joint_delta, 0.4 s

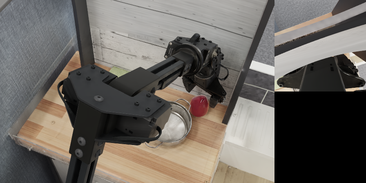R joints -9 28 0 0 48 8, 407 -79 65, 20 -8 -98, -33 -94 1, 49. Camera -20 -119 625, 55 24 -80, 40 -92 0

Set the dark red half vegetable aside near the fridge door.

R504549504502443502501
